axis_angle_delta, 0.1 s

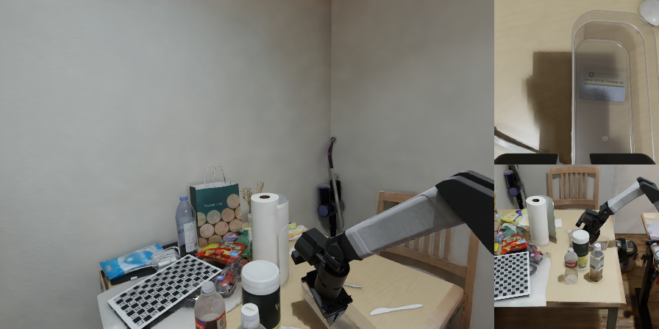R 474 -25 39, 41 -28 -87, -34 -93 13, 1. Camera 156 441 518, 80 -58 -14, -59 -80 -4

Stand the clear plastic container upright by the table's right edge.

position: -1.0 0.0 2.8; rotation: 0.04 0.96 0.26 2.6; gripper: 0.0
